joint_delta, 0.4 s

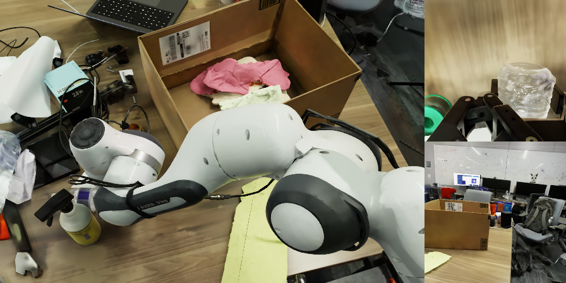R joints 26 63 25 -76 -33 131 -18, 524 509 41, 3 -2 -100, -98 20 -3, 59. Camera 93 372 996, 50 -11 -86, -23 -97 0

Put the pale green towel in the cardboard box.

R504505495505496506503520
